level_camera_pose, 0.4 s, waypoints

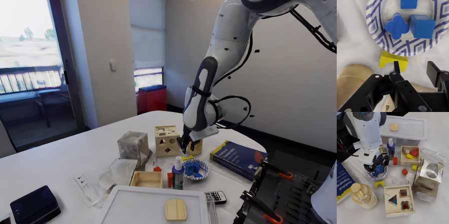R 97 478 704, -5 99 14, -89 2 -46, 45. Camera 590, 0 36 93, 100 1 0
R524620426495599514411502454045

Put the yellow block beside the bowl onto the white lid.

R524632440492595529403500474046
